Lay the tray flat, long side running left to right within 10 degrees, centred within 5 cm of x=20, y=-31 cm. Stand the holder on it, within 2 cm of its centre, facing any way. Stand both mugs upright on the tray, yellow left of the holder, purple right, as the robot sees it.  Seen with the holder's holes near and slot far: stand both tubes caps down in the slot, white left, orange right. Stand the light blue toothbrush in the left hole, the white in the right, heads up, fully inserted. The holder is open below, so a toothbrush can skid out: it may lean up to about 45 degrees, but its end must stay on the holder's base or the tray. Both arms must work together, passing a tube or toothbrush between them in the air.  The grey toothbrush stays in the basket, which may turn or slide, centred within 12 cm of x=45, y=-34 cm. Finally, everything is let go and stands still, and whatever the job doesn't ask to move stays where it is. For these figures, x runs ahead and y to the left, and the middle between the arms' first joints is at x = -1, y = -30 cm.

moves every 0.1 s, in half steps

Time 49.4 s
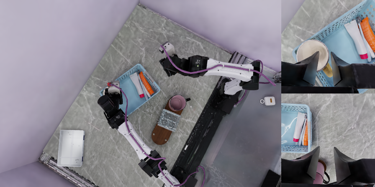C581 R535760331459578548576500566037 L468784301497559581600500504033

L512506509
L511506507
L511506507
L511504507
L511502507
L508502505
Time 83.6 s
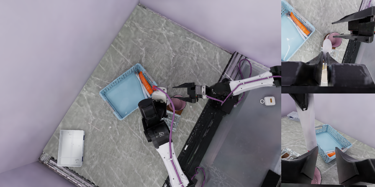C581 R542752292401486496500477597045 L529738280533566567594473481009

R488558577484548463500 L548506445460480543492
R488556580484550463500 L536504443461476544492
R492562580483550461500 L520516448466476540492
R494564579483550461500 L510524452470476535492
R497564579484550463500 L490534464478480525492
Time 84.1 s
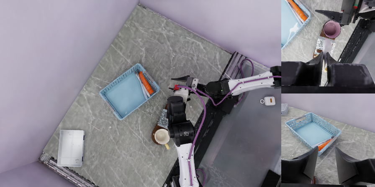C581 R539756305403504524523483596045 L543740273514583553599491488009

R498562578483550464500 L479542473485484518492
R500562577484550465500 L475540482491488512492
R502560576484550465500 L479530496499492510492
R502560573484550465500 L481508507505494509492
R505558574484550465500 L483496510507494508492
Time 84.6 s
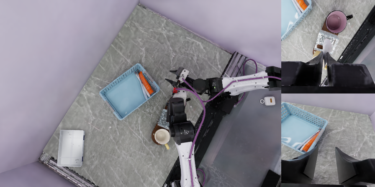C581 R536763320417525550548485586045 L542748269507588546600495494009

R507558573484550465500 L484490508506494506492
R511558573485550464500 L484492505504496507492
R514560573485552464500 L485494502503496505492
R516562572485552464500 L485494502503496505492
R521552553490538471500 L487494501503496505492
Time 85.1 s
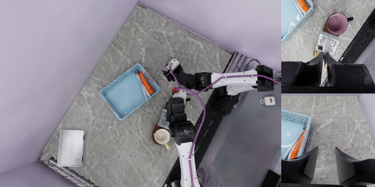C581 R533768333439541567567482572045 L541748270506588548600496495009

R524550547491536473500 L491496501
R525546541492534475500 L495498499
R518542545492534475500
R519538535494528478500
R526538531495524480500
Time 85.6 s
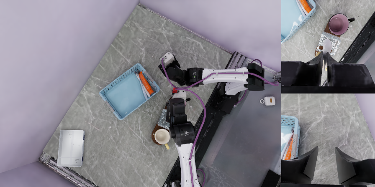C581 R533771339453550573575479563045 L540747270504587549600498496009

R526536527496522482500
R520532530497522483500
R519532531499522482500
R519532528497522480500
R521532527497522480500
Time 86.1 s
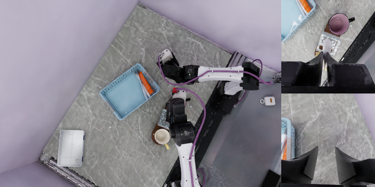C581 R533773343462554575579477557045 L540747269504587549600498496009

R522530524499520482500
R525528518501516486500
R524526513502512487500
R522522513503510489500
R521522511503510489500
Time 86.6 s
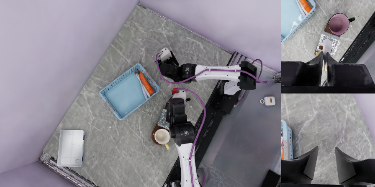C581 R534774344466556576581476554045 L540747269504587549600498496009

R519520512503510489500
R518520510501508490500
R511512507500504493500
R507502503
hold
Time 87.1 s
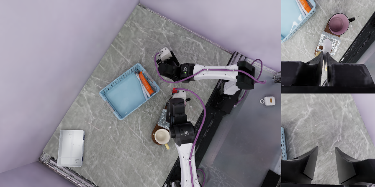C581 R537777346472557577581471550045 L540747269504587549600498496009

hold
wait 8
L498502501500498500492
L494504501500494500492
L494506501500494500492
L494508501500494500492
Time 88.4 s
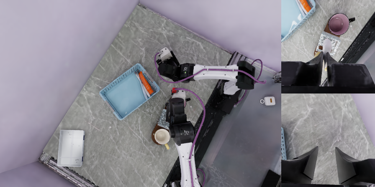C581 R537777346473557577581471550045 L540748269504588548600497497009

L494508501
L496506500
L496504500
L496502500
L496500500
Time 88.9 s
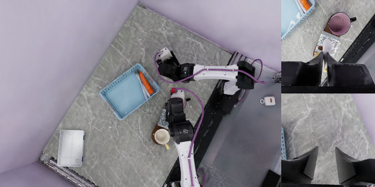C581 R537777346473557577581471550045 L540751270504588547600497498009

L494500501
L494498501
L496496500
L496494500
L495492499
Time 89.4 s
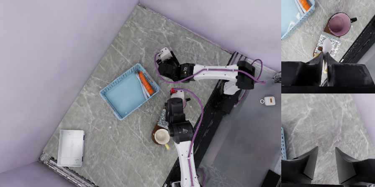C581 R537777346473557577581471550045 L540752270504588548600497498009

L495492499
L495492499
L495492499
L495494499
L497498499
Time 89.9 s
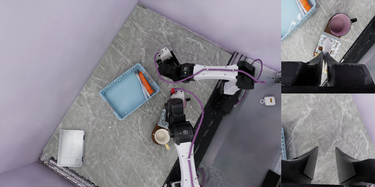C581 R537777346473557577581471550045 L540751270503587548600497499009

hold
hold
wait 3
L500506500
L500516500
L500526500
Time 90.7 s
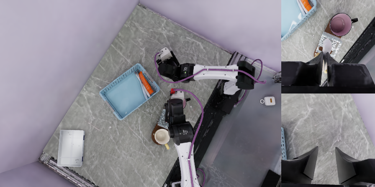C581 R536777346472557577581471550045 L540752269502587548600498499009

L501532502
L499536505
L498538508
L498538508
L497538507
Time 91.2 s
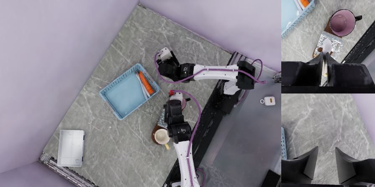C581 R536777346472557577581471551045 L540759269503588547600498499009

L498534508
L497530507
L496524509
L495520508
L497516507
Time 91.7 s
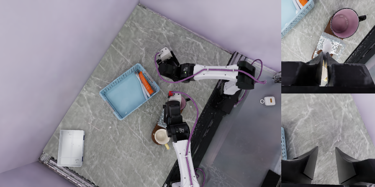C581 R536777346472557577581471551045 L539765269502588548600498499009

L498516504
L497514502
L497516502
L497516502
L498512501
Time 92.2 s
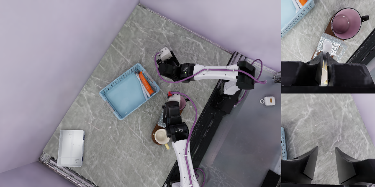C581 R536777346472557577581471551045 L539768269502588548600498500009

L498508501
L499504503
hold
L500504500
L500504500
L499504498
L499504498
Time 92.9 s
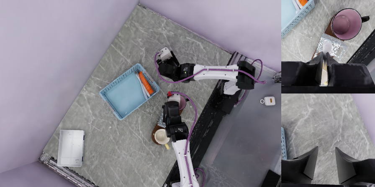C581 R536777346472557577581471551045 L539768269502587549600498500009

hold
hold
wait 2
L503500501500502500514
L503500501500502500510
L503500501500500500509
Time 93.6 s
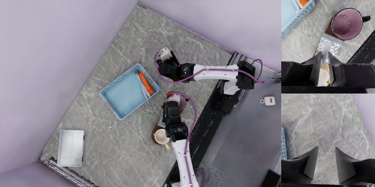C581 R536777346472557577581471551045 L539768269502587549600498500020

hold
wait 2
L503486489
L502470480
L501446467
L501424455
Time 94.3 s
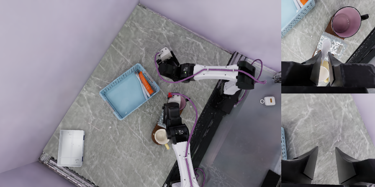C581 R536777346472557577581471551045 L539765267502587549600498500019

L500434462
L493430462501502495515
L486434462503502489515
L485444467502502487512
R479494480507500503492 L483438473508504483500
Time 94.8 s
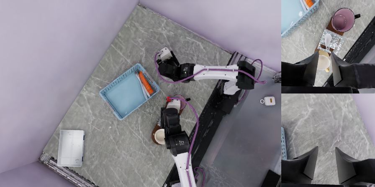C581 R536777346472557577581471551045 L536752263503584554600496500034

R459486459511498507492 L488438477511508479500
R441480442515498510494 L486432481513510476500
R454492451515500505500 L492444486511508479500
R460510457513506499500 L496444486513510478500
R464518461511510495500 L500448484512512477500
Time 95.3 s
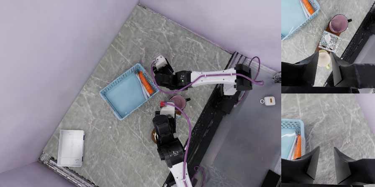C581 R525771335463551578581476554038 L532739260513577562599485498035

R454514451511510495500 L492438484514512473500
R470516458510508494500 L493450488511510479500
R476526456504510488500 L497454490512510477500
R478536460500514484500 L499462494508512471500
R464542452493514481500 L491452494511512468500
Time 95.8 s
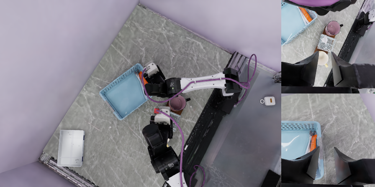C581 R513770325463550578582478553038 L528726258522567571597476493035

R466556444487514475500 L491466496506510475500
R481564446484514470500 L504488500500510481500
R493568453483512468500 L516510500495510484500
R507568461483512468500 L514516503493508488500
R515562467487510471500 L509516506494506490500
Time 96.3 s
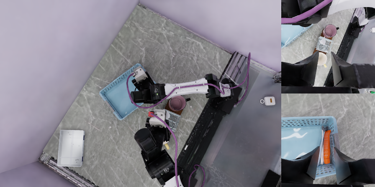C581 R503774317469558575583479551038 L526721257527562574595471490035

R520562476488508472500 L508516505494506490500
R526562482488506472500 L503514505495504491500
R528562488489506474500 L502506503497502495500
R525562492490506476500
R522560494491506477500 L502494499
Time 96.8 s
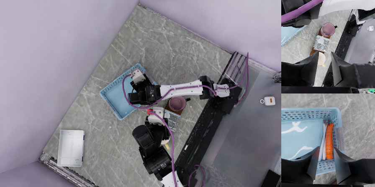C581 R503779313475566570583478551038 L527723257531563571593466489035

R520560495491506477500
R518558496492506479500
R520552497495506480500
R523546503496504482500
R522540505499504482500
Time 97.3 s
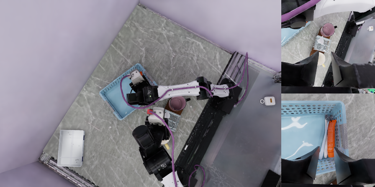C581 R502782311477570567583477552038 L527723257531563571593466489035

R523536507500504484500
R523534507501504486500
R522534510502504485500
R521534508501504486500
R519532507502504487500
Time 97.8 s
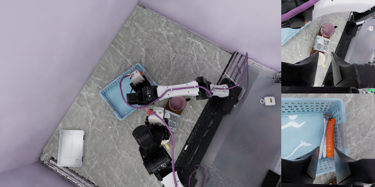C581 R504784312480571567582475551038 L527723257531563571593466489035

R515524505501502490500
R508512502
hold
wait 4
R500504500495502499500
R502510503487502498500
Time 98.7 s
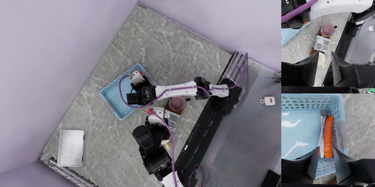C581 R505787312484572567582472550038 L527723257531563571593466489035

R504516507482502497500
R503518510479502496500
R505528509475502494500
R502534508471502492500
R502542503473502491500
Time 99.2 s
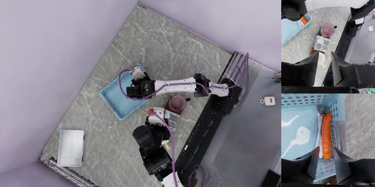C581 R508792315490581558583475549038 L527723257531563572593466489035

R504548502477500488500
R502544499480500491500
R501534495484498493500
R500524496489496497500
R499524498492496498500
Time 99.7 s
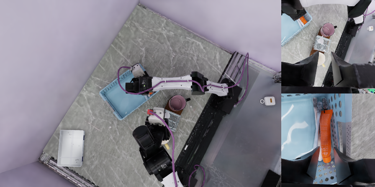C581 R509799316496586551583475549038 L527723257531563571593466489035

R499524498495494499500
R495518499497494502500
R493516500498494504500
R491512501499496505500
R489502502499496505500
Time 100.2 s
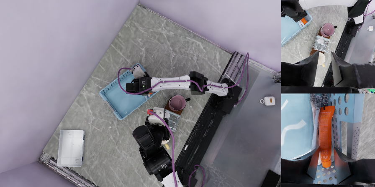C581 R511805316498587549582473550038 L527723257531563572593466489035

R490504503499496505500
R493508504499496505500
R493508504499496505500
R492508502
R492508502
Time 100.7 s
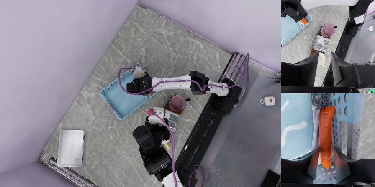C581 R511805316497587549582475551037 L527723257531563572593466489035

R493508504
R493508504
R492508502
R492508502
R492508502
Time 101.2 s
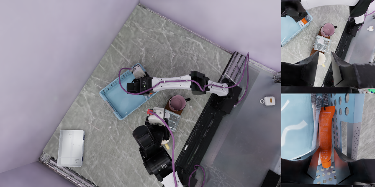C581 R511805316496587549582475551037 L527723257531563572593466489035

R492508502
R492508502
R492508502
R492508502
R492508502
R494508501
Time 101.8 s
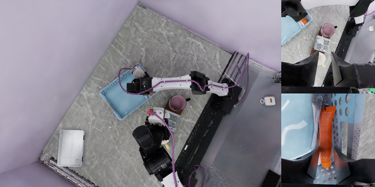C581 R511805316496587549582475552037 L527723257531563572593466489035

R492508502499500503462
R492508502499500503462
R498504504501500502474
R498504504500500500479
R498504504500500500479
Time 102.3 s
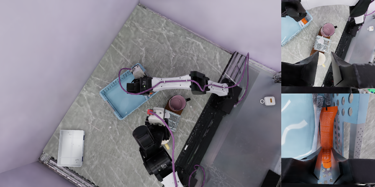C581 R510805316495587548582475552022 L527723257531563572593466489035

R498502504500500500479
R493490504511498507490
R489476505520496514490
R484462508530492519490
R480450510537490522490
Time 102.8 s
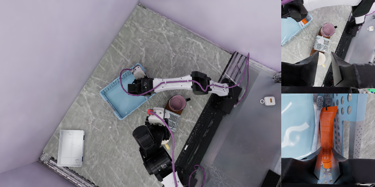C581 R510805315492585552582476552022 L527723257531563572593466489035

R479424512547490528490
R479398515555488532490
R482370516557488536490
R482344513559488539490
R481354511545492536490
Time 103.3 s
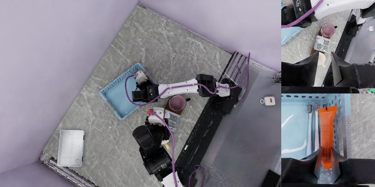C581 R510800316481572567580472553022 L527723257531563572593466489035

R480372510535494530490
R484372508536494532490
R494366506542492531490
R497372499538492528490
R495354489536482537490
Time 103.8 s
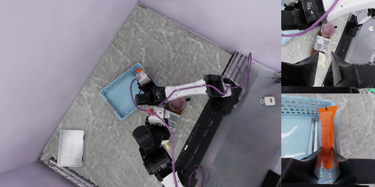C581 R509787317469556577580472553022 L527723257531563572593466489035

R495348484535474542490
R506362482529468541490
R497366476523466542490
R492376472514464543490
R494390466511462540490
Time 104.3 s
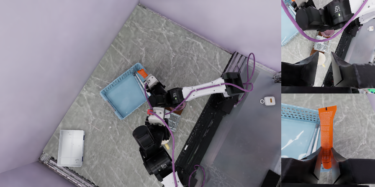C581 R514775315448543574571475565022 L527723257531563572593466489035

R498402459505456539490
R498406447500450538490
R497406441495444538490 L503510528499510503500
R495404438493442539490 L505518555499518505500
R496406435492440540490 L507524580500526507500
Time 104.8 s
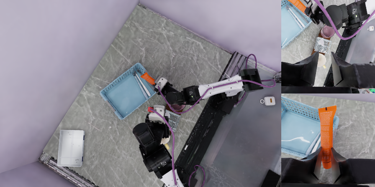C581 R519770310426537556554482583022 L527723261533562571593468485035

R497410434492440540490 L507534592495530508500
R500412434491440538490 L505530558494522506500
R502410433492438537490 L507518524495514503500
R503408435491438538490 L509510492496508500500
R505408439492440540490 L511498487498506501500
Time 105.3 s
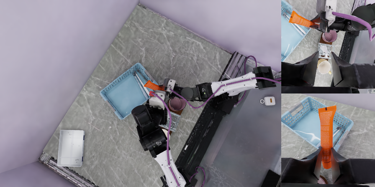C581 R523766301409531527526492596021 L527728272538564566592469477035

R508408439492438540490 L508496490
R510408435493438539490 L508496490
R512406434493436539490 L508494493
R514404431492436540490 L507494496
R517406431492434540490 L504496500
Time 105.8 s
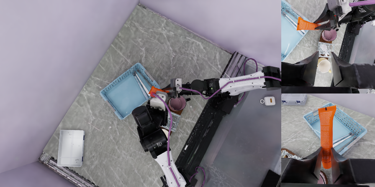C581 R527763295403524500499498600021 L527728271538565565592470476035

R521408431493434539490
R516414441496448535490
R516414441496450535490
R518416445497454534490
R518418452497456534490
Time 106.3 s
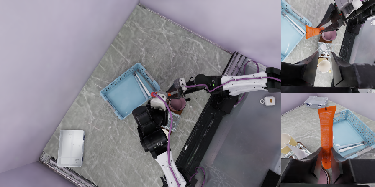C581 R531759288405515471471504596021 L528728271539565565592470476035

R515420458499466533490
R514422461499468533490
R513424464500470531490
R515426467500470531490
R515426467500470531490
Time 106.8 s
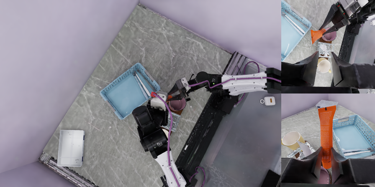C581 R533757284410509458458504591021 L528727271539565565592469475035

R517428466500470531490
R514432468500476528490
R510438475501482525490
R508442479502486522490
R506444482501490521490
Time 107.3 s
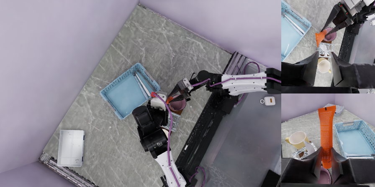C581 R535754282413505451451503587021 L528727271539565565592469475035

R505446485501492521490
R504446488501494521490
R504450488501494518490
R504460491501496513490
R500474493500496507490
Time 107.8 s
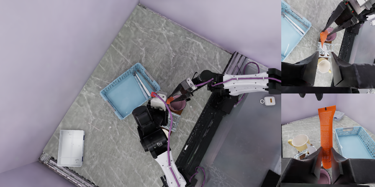C581 R536749281414499448448499586021 L528727271539565565592469475035

R496486498
R495490499
R494492501
R494494501
R497500502
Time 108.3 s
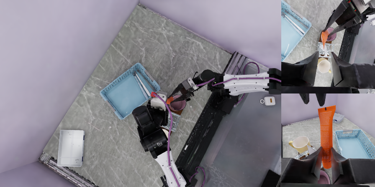C581 R535747281415497448448497585021 L528727271539565565592469475035

R497506499
R498508501
R498508501
R498506501
R500504500
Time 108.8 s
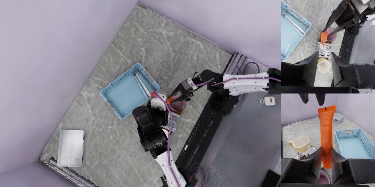C581 R535747281415498448448498585021 L528727271539565565592470475035

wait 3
L505514511504500500500
L509526523506500499500
L513536529508500498500
L515520536513500499500
L509508534517498501500
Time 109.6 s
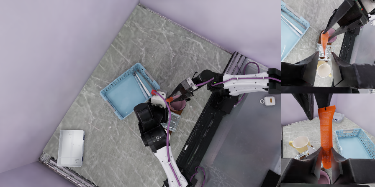C581 R535747281415498448448498585021 L530735274541565564591467475035

L509500530514498501500
L507496524513498502500
L507494519510500501500
L506496510507500500500
L507498508
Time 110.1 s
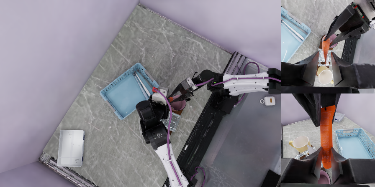C581 R535748281415498448448499585021 L530737279541561568591469474035

L509502506
L511502507
L510502505
L508498502
L504498500
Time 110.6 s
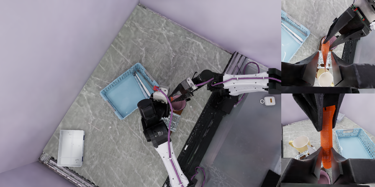C581 R535748281415498448448499585021 L532738281541560568591469473035

L502496496
L501496495
L501498495
L501498495
L501496495
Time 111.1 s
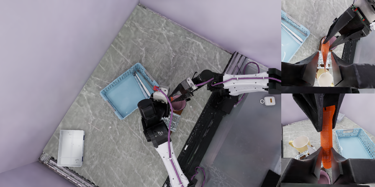C581 R535748281415498448448499585021 L532738281541560569591468473035

L500496496
L501496497
hold
hold
L497504502
